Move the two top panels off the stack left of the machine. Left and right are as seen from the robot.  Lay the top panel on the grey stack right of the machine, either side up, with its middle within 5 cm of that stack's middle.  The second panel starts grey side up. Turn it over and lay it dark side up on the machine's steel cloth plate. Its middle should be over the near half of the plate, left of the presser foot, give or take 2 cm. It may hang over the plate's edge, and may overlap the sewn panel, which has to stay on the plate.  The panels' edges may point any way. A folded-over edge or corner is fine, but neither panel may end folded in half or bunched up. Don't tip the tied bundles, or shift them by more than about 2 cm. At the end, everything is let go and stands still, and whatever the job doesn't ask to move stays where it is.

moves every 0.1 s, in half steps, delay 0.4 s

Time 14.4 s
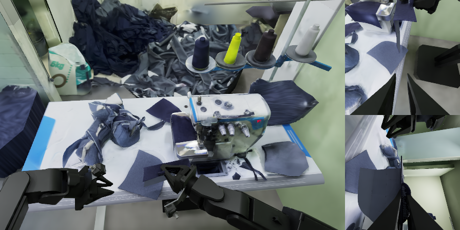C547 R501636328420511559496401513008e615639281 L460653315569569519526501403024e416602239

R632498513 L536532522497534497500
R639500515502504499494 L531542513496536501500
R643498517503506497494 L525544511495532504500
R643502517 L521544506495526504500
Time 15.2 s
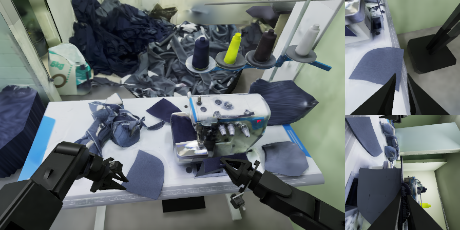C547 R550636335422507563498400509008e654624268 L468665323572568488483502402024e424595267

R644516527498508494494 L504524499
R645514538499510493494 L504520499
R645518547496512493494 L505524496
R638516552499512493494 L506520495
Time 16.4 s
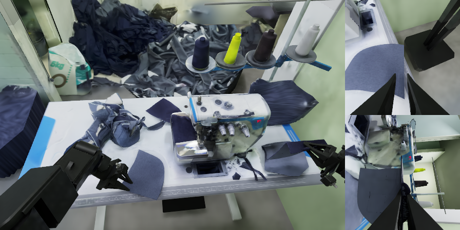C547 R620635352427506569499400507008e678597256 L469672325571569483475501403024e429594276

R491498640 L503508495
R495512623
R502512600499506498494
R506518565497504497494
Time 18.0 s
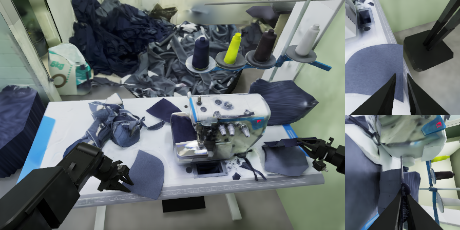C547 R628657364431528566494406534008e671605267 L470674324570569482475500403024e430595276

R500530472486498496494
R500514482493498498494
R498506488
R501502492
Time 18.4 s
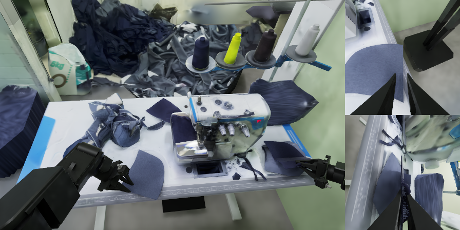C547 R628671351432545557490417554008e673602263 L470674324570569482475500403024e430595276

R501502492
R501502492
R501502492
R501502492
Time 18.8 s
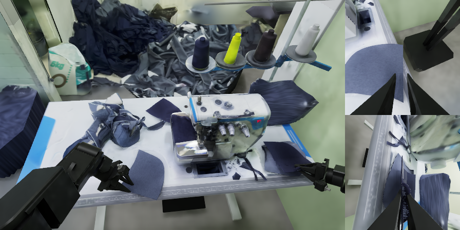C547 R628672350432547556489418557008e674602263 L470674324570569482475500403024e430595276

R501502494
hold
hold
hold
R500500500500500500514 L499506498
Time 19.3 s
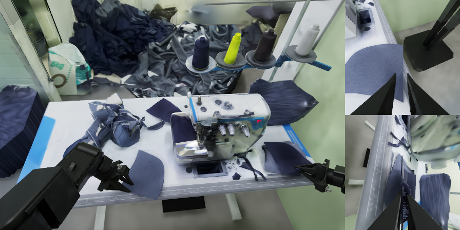C547 R628672349432548555489419557008e674602262 L470674324570569482475500403024e430595276

R500500500500500500509 L499512498
R500500500500500500506 L500514497
L500514497
L499514498
L499512498
L500508497
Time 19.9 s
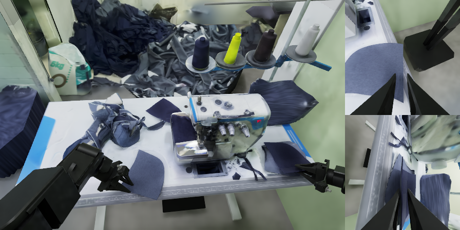C547 R628672349432548555489419557016e674602262 L470676324570569482475500403024e430596276

hold
hold
hold
R501496494500500500509 L500500500500498500476
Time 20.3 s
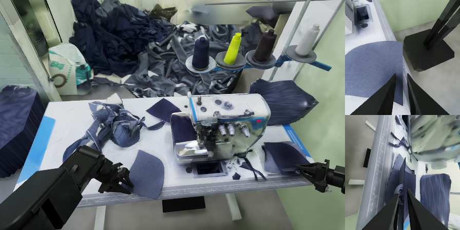C547 R628672349432548555489419557016e674602262 L470678324570569482475500403024e431597277

R504494489500500500509 L500500500500498500476
R508490478500500500518 L500498500500500500489
R511488475500500500514 L500496503500500500492
R513488466500498500514 L501496504500500500492
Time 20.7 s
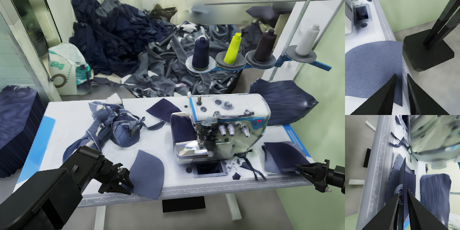C547 R628672349432548555489419557018e674601262 L470678324570569482475500403012e431597277

R515488465500500500507 L501496504502500499492
R518490456500500500508 L500498503
R517490455502500499505
R517484455502500499505
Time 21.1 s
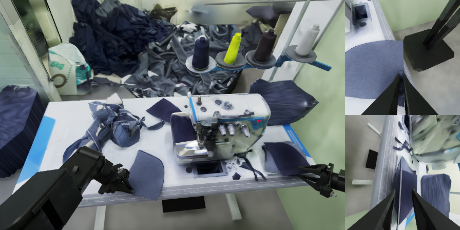C547 R630671343431548554489419557038e677598259 L470678323570569482475500403008e431597277

R512478461
R508482478
R504482486
R504480489
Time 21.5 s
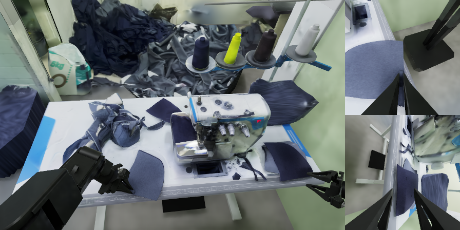C547 R634670334432548555489419557046e680593254 L470678323570569481475500403009e431597277

R507482484
R507484489
R504486492
R503486495
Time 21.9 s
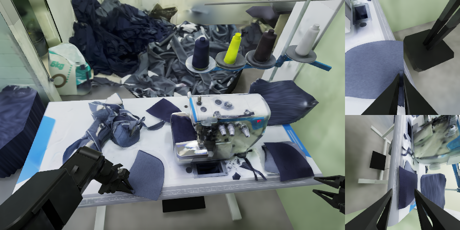C547 R635667329431548554489419557047e682587252 L470678323570568481475500403009e431597277

R503484495
R505484493
R502488496
R501494502
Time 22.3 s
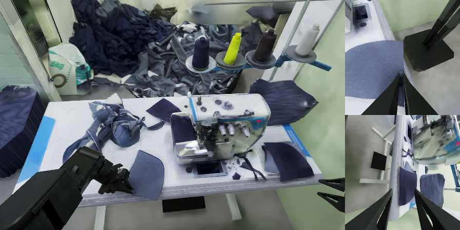C547 R636665326431548554488419557047e683584251 L470678323570568482475500403009e431597277

R499496506
R501496504
R501496504
R501496504
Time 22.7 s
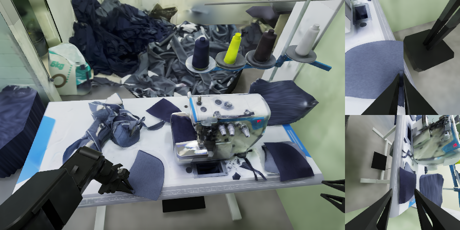C547 R637663325431549554488419558047e684581251 L470678323570568482475500403009e431597277

R500496503
hold
hold
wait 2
L500490500
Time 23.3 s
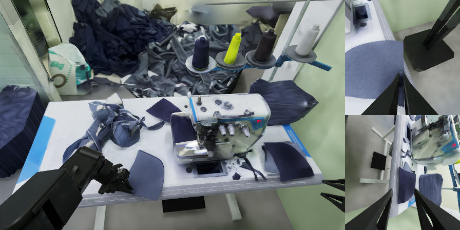C547 R637663325431548555488419557047e684581250 L470678323570568481475500403009e431597276

L500480500
L498460501
L498442504
L489430509
L489428506
L495424507504498502492
L495420507504496502492
L499414511506494501492
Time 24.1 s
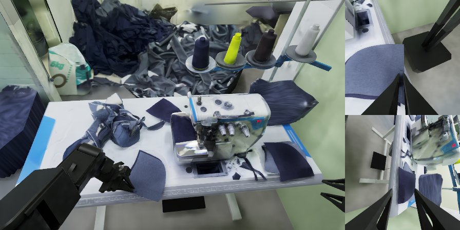C547 R637663325431548555488419557047e684581250 L471670323571568480475498403009e428594275

L500412513506490501492e475468479
L504422515506488501492e479480478
L493440514505488509492
L519458513504482502492
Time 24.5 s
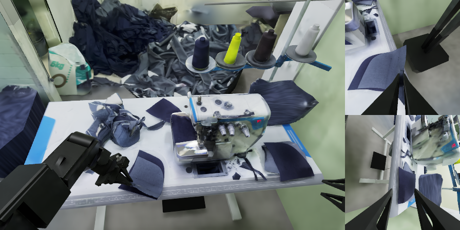C547 R637663325431548555488419557047e684581250 L471657324571569482478498402009e424590272

L537484511503478500492
L546510506498476507492
L558510501495478507492e491468505
L569512493496488511492
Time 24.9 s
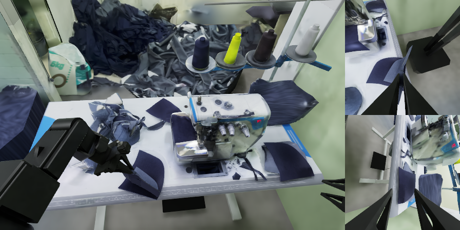C547 R637663325431548555488419557047e684581250 L476642328572569492488501401009e422588269

L588494503502494506492
L603494503503498500492
L621496502500500497492
L604498497500502497492
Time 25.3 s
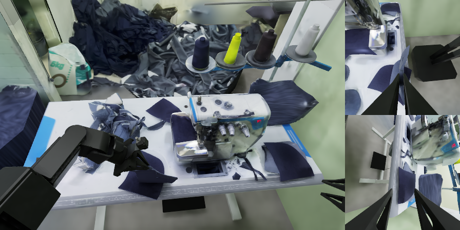C547 R637663325431548555488419557047e684581250 L488645331570571504507498400009e422589270

L576500492
L535500492
L518502490
L506502492
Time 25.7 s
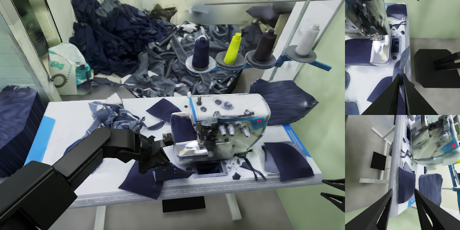C547 R637663325431548555488419557047e684581250 L507643334570571509512500401009e426590274

L506502492
L506502492
L506502492
L505502493
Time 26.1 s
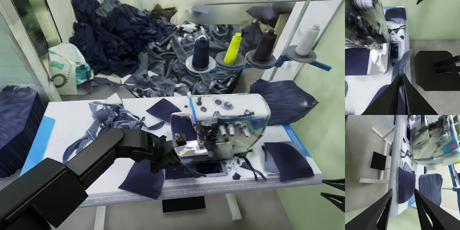C547 R637663325431548555488419557047e684581250 L511643334570571509512501401009e428591276

L503502495
L505502496
L503502497
hold
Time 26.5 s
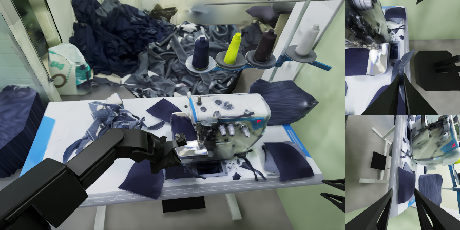C547 R637663325431548555488419557047e684581250 L511643334570571509512501401009e428591277

hold
hold
hold
hold
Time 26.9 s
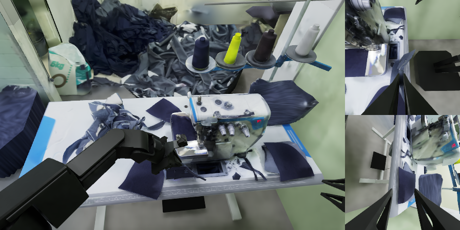C547 R637663325431548555488419557047e684581250 L511643333570571508511500401009e428591277

L498500510
L495502519501498502492
L493504542504498502492
L487504557507498502492
L486498574508496501492
L482492582511496501492
L478488580511494501492
L476488572510494502492
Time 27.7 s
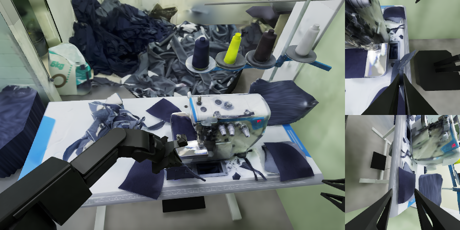C547 R637663325431548555488419557047e684581250 L512647337570571507510500400009e431592279

L468488565513496503492
L466486562514496501492
L466484562516494500492
L468486562514494501492
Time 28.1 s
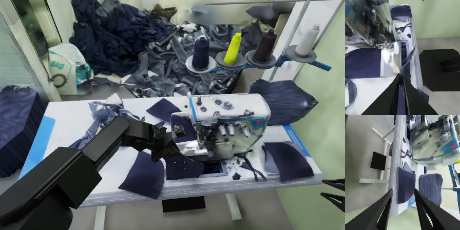C547 R637663325431548555488419557047e684581250 L509647348569571511510506401009e435592285

L479484566516496500492
L484484572517498502492
L488486574516496500492
L487492575516496500492e539486535
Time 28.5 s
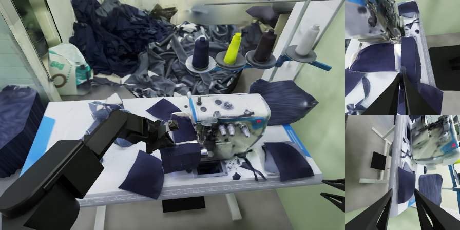C547 R637663325431548555488419557047e684581250 L504648357569571518510515402009e438590288

L486500565514496501492
L490498560512494498492
L491494552511498501492
L493494545508498501492
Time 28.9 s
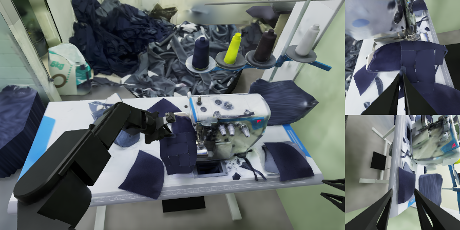C547 R637663325431548555488419557047e684581250 L503648369568569524508526404008e444588293

L498496538508498501492
L501500536507498502492
L500496528
L499492524504498502492
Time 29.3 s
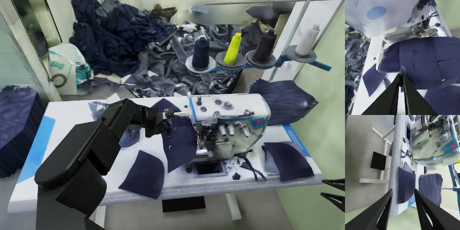C547 R637663325431548555488419557047e684581250 L503650377570565529510532406008e450587298

L494492515
L490492510
L492492509
L492492509
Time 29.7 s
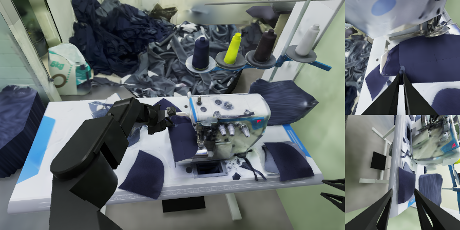C547 R637663325431548555488419557047e684581250 L505651381570564531510534407008e455586301

L492492509
L492492509
L494492508
L497492505
L501494504
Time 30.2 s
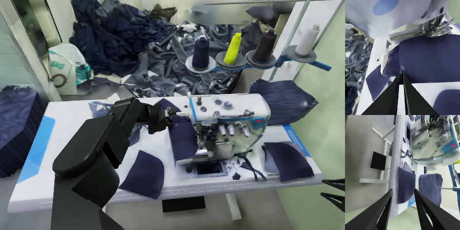C547 R637663325431548555488419557047e684581250 L505651382570564531510534407008e456586302

L501496502
hold
hold
hold
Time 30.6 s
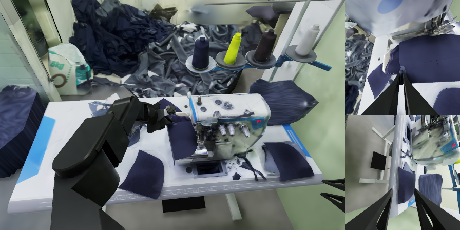C547 R637663325431548555488419557047e684581250 L504650383569564532510535407008e456585302

hold
hold
L498500501500498500514
L498500501500500500510
L500500500502500499508
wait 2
L497502497
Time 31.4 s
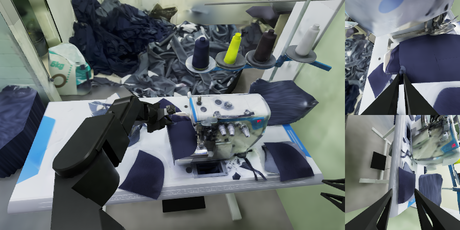C547 R637663325431548555488419557047e684581250 L504650383569564532510535407017e456585302

hold
hold
L497494500
L494488499
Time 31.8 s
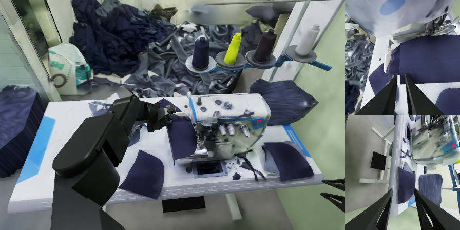C547 R637663325431548555488419557047e684581250 L504650383569564533510536407017e456585302

L493476501
L484468500
L478458502
L478452505
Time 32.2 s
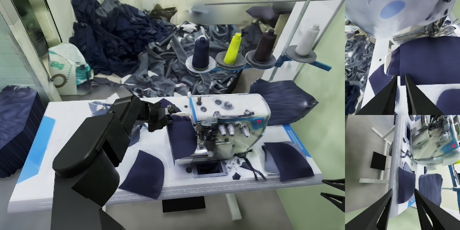C547 R637663325431548555488419557047e684581250 L505649383570564533510536407017e455585302

L471454490499498498500
L464458475496496498500
L444458450493492495500
L433460428489490493500
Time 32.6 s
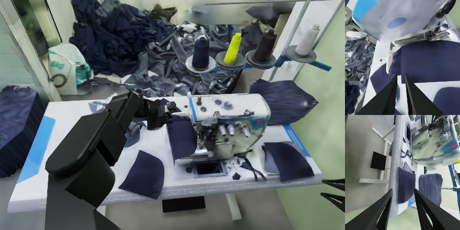C547 R637663325431548555488419557047e684581250 L503644382570564532510535407017e451584300

L425472406486490493500
L426480395484488493500
L433478400485490494500
L438480409487492497500
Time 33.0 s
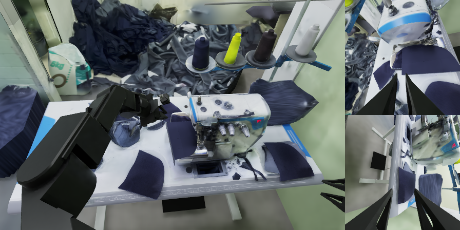C547 R637663325431548555488419557047e684581250 L495633375570563533517529406017e440583291

L455486433490494498500e455498433
L468496449494496499500e471502452
L488500473
L493504485
